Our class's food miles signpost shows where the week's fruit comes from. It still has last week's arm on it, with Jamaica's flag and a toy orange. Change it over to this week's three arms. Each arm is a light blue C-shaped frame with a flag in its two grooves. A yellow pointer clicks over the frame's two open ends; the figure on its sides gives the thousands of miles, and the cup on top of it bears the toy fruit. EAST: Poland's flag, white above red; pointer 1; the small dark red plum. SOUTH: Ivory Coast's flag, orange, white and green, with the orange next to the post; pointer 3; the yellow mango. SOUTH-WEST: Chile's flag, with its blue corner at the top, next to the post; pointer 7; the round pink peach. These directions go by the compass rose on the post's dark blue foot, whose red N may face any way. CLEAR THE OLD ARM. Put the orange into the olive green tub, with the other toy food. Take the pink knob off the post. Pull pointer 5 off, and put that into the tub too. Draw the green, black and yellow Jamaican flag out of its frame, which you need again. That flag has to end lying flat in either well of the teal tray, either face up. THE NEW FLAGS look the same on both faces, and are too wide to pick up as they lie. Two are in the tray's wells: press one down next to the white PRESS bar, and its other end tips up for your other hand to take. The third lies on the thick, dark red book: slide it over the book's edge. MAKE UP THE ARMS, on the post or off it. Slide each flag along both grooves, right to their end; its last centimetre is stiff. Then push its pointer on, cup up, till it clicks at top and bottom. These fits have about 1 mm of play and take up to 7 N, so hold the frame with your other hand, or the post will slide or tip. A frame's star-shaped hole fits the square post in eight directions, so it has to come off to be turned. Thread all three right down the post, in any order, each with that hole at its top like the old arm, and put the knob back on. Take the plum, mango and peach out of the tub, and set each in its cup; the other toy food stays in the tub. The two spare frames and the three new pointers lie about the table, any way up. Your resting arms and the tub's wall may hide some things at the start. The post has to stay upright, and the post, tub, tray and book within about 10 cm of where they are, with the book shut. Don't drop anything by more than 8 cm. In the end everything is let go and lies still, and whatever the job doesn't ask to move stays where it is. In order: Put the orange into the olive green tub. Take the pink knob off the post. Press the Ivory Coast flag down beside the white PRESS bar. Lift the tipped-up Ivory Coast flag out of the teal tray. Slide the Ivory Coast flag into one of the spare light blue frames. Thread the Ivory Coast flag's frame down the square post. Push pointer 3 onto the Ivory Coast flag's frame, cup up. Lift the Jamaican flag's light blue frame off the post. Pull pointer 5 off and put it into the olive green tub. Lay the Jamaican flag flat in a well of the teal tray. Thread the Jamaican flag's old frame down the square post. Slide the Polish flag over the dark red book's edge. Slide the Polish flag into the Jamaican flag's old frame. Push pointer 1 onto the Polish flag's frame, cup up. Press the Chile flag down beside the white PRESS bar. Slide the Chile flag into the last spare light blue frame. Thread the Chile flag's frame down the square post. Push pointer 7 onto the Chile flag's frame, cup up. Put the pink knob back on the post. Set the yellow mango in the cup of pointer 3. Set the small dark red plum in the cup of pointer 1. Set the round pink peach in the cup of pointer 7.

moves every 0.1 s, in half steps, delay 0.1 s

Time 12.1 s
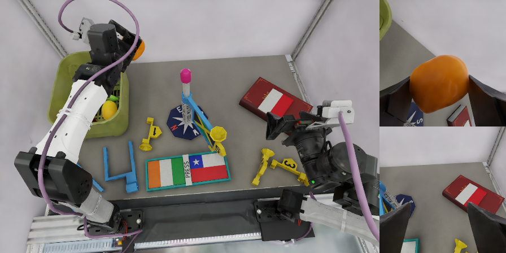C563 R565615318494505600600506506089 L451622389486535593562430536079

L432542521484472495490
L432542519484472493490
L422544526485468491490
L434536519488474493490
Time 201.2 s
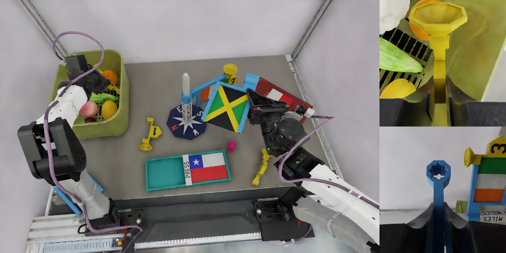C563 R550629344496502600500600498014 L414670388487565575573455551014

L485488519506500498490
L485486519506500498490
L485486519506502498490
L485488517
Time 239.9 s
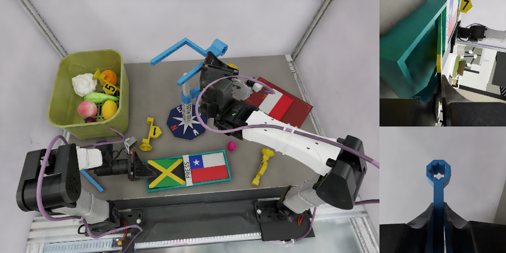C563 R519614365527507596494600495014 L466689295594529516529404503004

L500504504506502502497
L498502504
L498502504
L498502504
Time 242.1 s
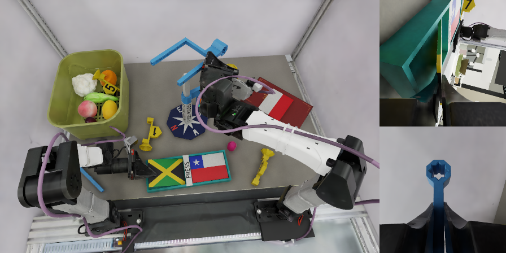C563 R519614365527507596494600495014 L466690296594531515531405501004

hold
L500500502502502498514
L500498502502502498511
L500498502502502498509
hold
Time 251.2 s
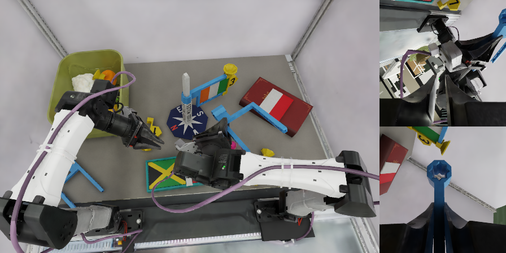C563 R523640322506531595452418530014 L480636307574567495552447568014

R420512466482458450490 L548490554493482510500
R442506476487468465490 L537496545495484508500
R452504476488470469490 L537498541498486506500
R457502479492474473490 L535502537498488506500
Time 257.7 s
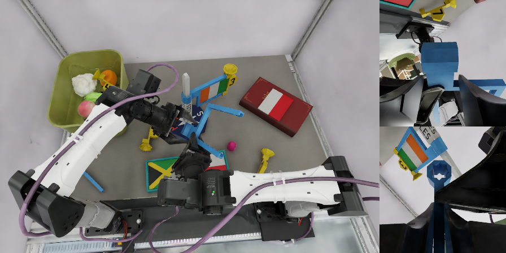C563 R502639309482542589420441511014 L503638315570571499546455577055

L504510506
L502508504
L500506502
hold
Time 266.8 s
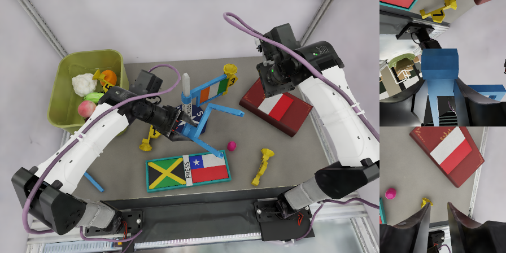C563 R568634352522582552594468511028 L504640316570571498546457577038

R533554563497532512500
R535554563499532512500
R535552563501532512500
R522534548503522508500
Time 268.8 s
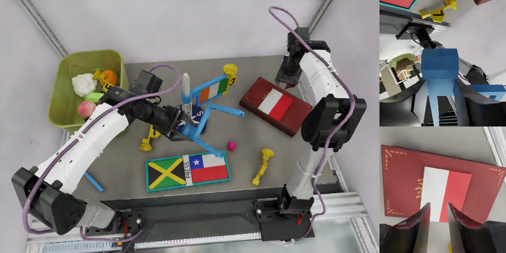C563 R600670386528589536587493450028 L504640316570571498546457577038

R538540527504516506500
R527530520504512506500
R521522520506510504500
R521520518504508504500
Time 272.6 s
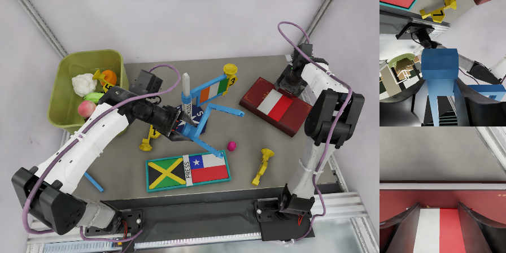C563 R610688390529588537578501437060 L504640316570571498546457577038

R463502453490500503500
R467502457490500503500
R467502459490500503500
R467502457492498503500
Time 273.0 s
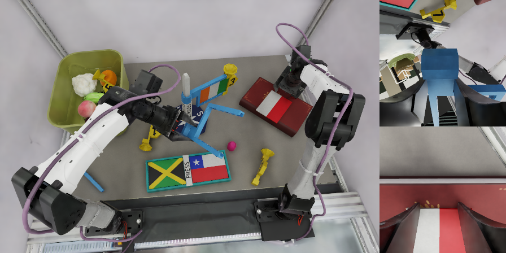C563 R608688388529588536577500437060 L504640316570571498546457577038

R465502455492498503500
R465502455490498503500
R469502462490498503500
R472502468492498503500
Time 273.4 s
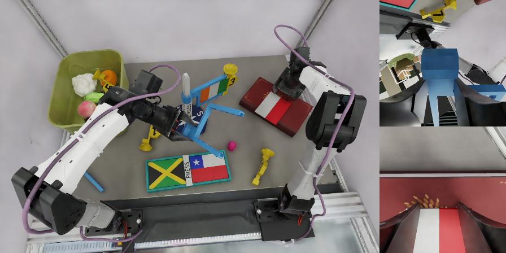C563 R607688386530588537577500437060 L504640316570571498546457577038

R474502468492498503500
R474502468490498505500
R474502468490498505500
R474502468490498505500
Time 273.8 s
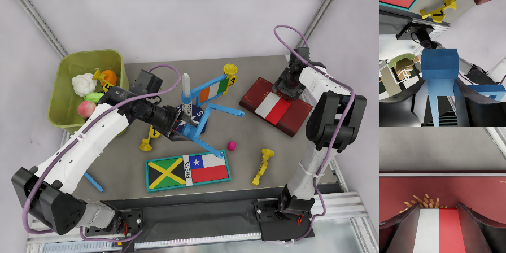C563 R607688386530588537577500437060 L504640316570571498546457577038

R476502470492498503500
R482502477492498503500
R491500487
R500500496
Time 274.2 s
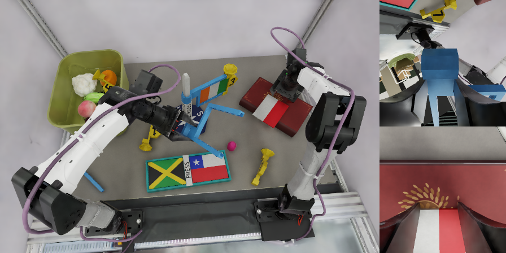C563 R603689383528590534578499437060 L504640316570571498546457577038

hold
R504498500
R504498502
R504498502
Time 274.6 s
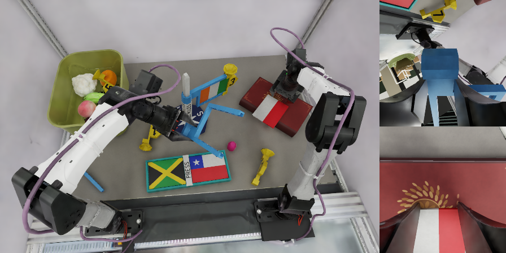C563 R603689382528590533578499437060 L504640316570571498546457577038

R504498502
R506498506
R505498508
R503498508
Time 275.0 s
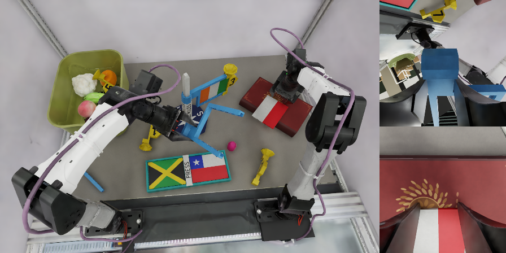C563 R603689381527591532578498437060 L504640316570571498546457577038

R501498508
R501498508
R503496508
R504496506
R504494502500502500500
R506492496498502500500
R510478501498502498500
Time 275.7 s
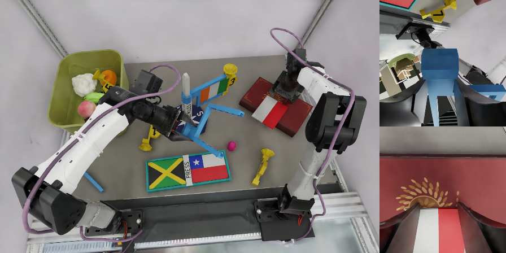C563 R603688381527591532578499438060 L504640316570571498546457577038

R516468503
R521450516503498488500
R528440524507494481500
R511440513506484468500
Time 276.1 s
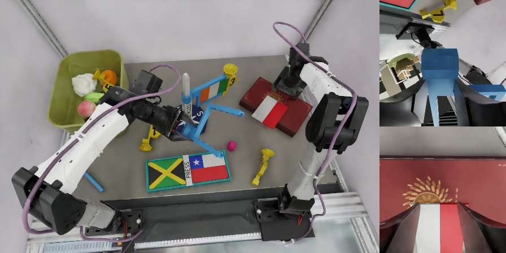C563 R604681384528590534578499438060 L504640316570571498546457577038

R492444501507476458500
R473450488504470450500
R457446485508464448500
R459444485510466447500
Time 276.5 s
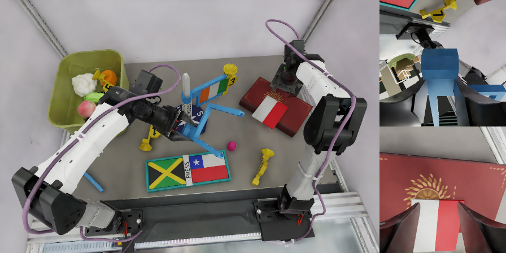C563 R600678382536586536584487447060 L504640316570571498546457577038

R469448484512468445500
R472450478512472443500
R470448474514472441500
R467440465516474441500
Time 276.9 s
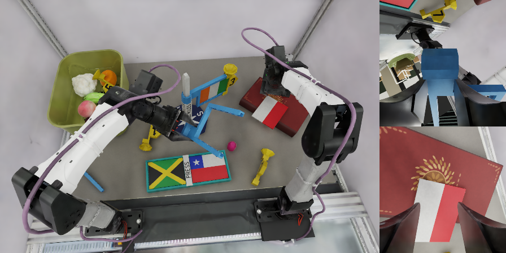C563 R589675377547576545588466466060 L504640316570571498546457577038

R465432461520474443500
R465430455520476445500
R464432451520476447500
R479444464519484457500
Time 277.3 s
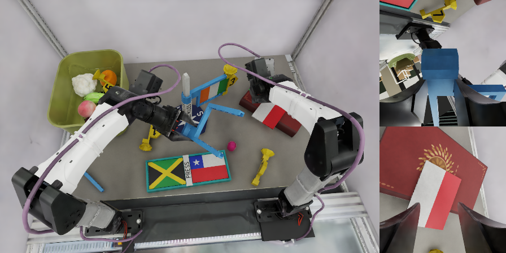C563 R579669368553563557583448480060 L504640316570571498546457577038

R479456460515484457500
R475462456513482455500
R470474450508480450500
R464480451506476448500
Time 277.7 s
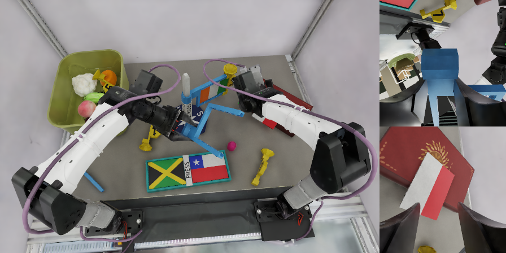C563 R573667361555553564576436489060 L504640316570571498546457577038

R475488464504480446500
R484498469502484446500
R490506475500488446500
R494518477498490444500
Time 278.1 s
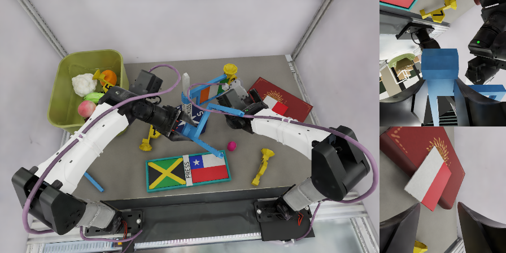C563 R566669355555543571561421501060 L504640316570571498546457577038

R508538479494494441500
R518548479490498441500
R530550480492502447500
R531544482493506455500
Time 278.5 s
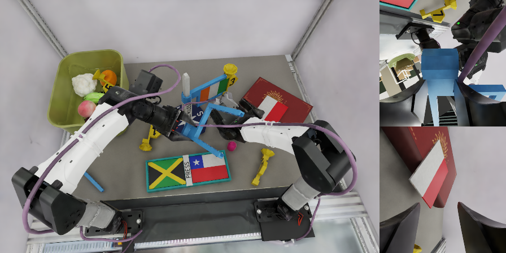C563 R565677352560535572539409512060 L504640316570571498546457577038

R533538482497506464500
R527524488500506472500
R525520488504506476500
R521516490503506480500
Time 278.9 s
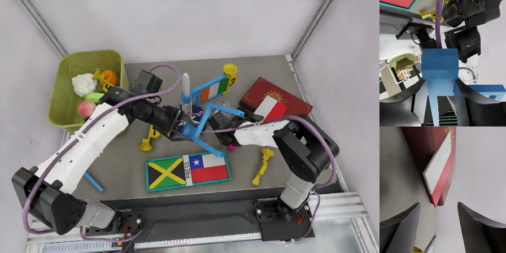C563 R568686350565531570526405518060 L504640316570571498546457577038

R521516490503506482500
R521510490503504484500
R521508490505504486500
R519508491507504486500
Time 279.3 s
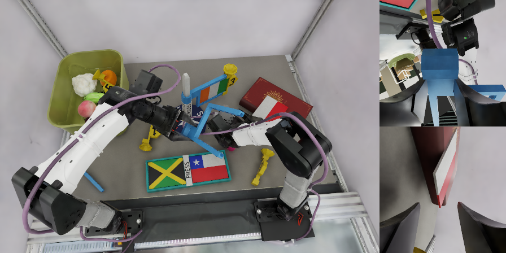C563 R568689349565530569523405520060 L504640316570571498546457577038

R517510493507506488500
R517506493505506488500
R519504491505506488500
R519502491505506488500
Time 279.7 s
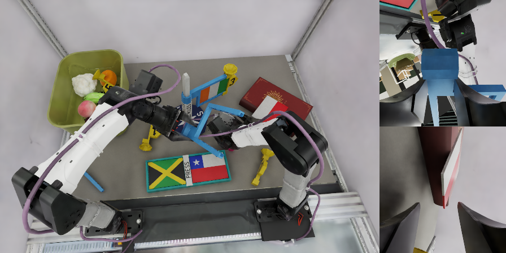C563 R569692349566530569521405521060 L504640316570571498546457577038

R519500491505506488500
R519498491505506488500
R519494491507506488500
R517492491507506490500
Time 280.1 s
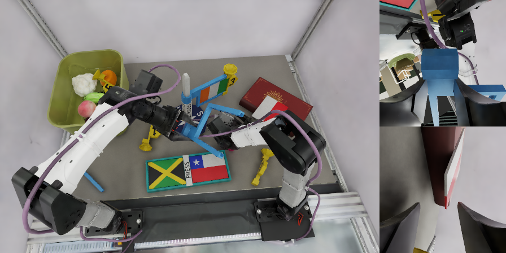C563 R569693349566530569521405521060 L504640316570571498546457577038

R517492491507506490500
R517494491507504490500
R513496493505504492500
R506498496
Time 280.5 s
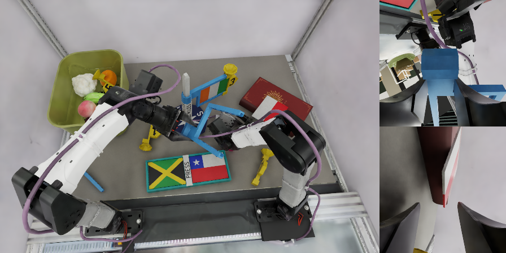C563 R570692348568526569518404519060 L504640316570571498546457577038

R500496502
R498496504
R496496504
R496498504
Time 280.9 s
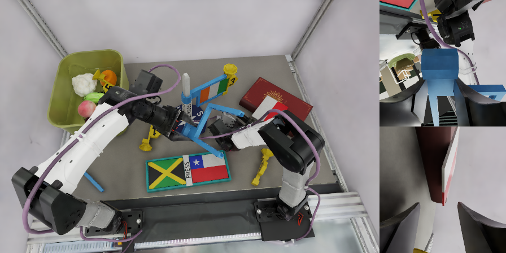C563 R571692348569524568516403518060 L504640316570571498546457577038

R496498504
R496498504
R498498502
hold
hold
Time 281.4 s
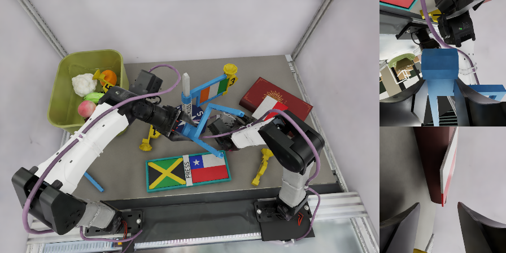C563 R571692348569524568517403517060 L504640316570571498546457577038

hold
R511502511
R522502522
R521502520
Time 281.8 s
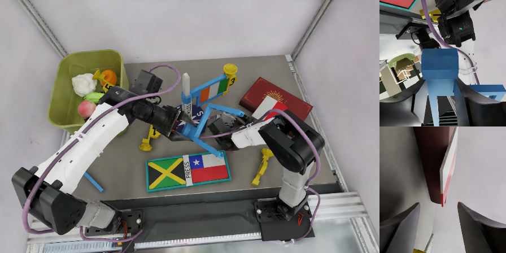C563 R572692349570524568516403517060 L504640316570571498546457577038

R521502520
R512502523500494504500
R514504523500492506500
R511504519500494506500
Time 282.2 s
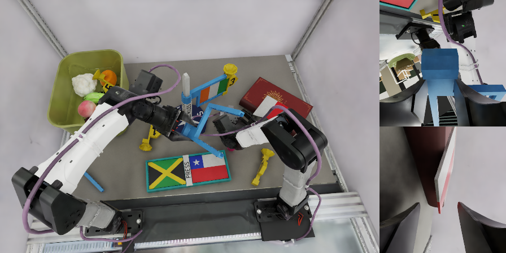C563 R576692351571523567515403517060 L504640316570571498546457577038

R507502519500494506500
R503502518500492506500
R507504519500492506500
R511504517500494504500
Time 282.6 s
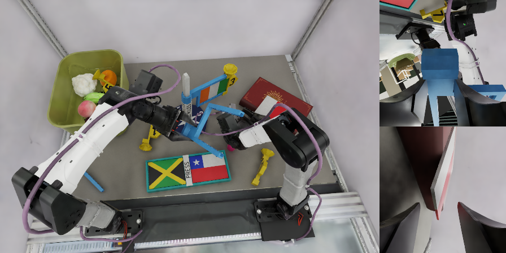C563 R578692353571523567516403517060 L504640316570571498546457577038

R509504519500494504500
R503506514500492504500
R499508510498492504500
R498510506498492504500
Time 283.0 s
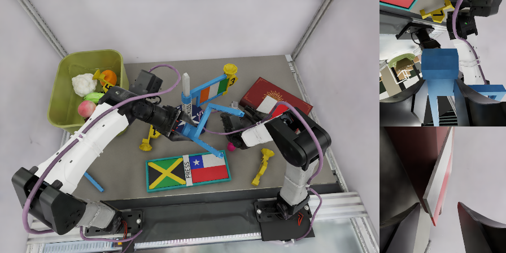C563 R580691355571523567516403516060 L504640316570571498546457577038

R498510504498494504500
R498512504498494504500
R498512502498494504500
R498510502498494504500
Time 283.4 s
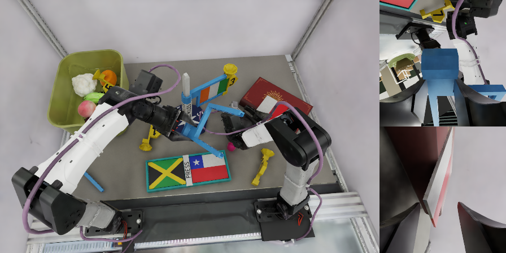C563 R579691356570523568516403516060 L504640316570571498546457577038

R498508502
R498504502
hold
hold
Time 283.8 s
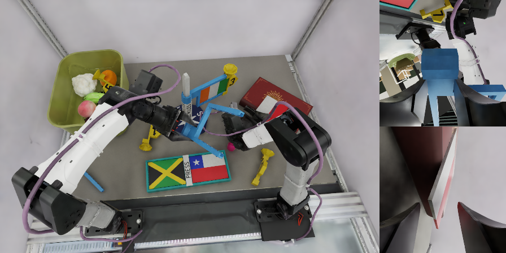C563 R579692356568525569517403518060 L504640316570571498546457577038

hold
hold
R502500498500502500460
R502500498500502500460
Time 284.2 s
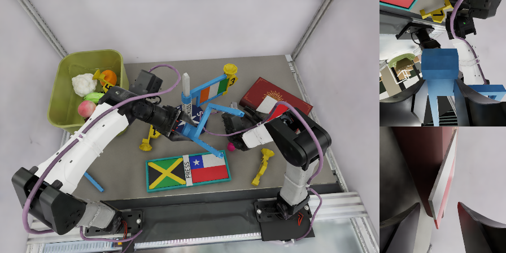C563 R579692356568525569517403518054 L504640316570571498546457577038

R502500498500502498460
R502500498500502498478
R500500498500502498483
R500502498498500500491
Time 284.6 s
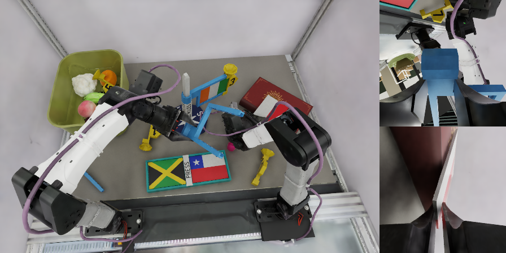C563 R579692356569524569516403517009 L504640316570571498546457577038

R498504500498500502491
R498506500498498502492
R500496496494498500492
R502486494490498497492
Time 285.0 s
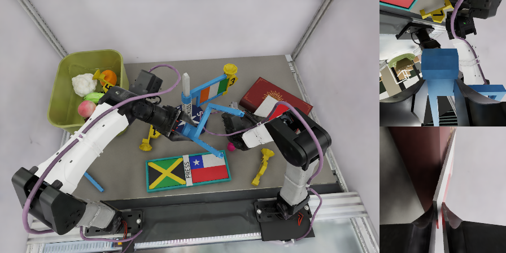C563 R580691356569524568516403518009 L504640316570571498546457577038

R498464496490496497492 L498502502502500502490
R492442501494494502492 L496504502
R478436504492486501493 L487508507504498506490
R467442508486478501495 L481512513503496508490
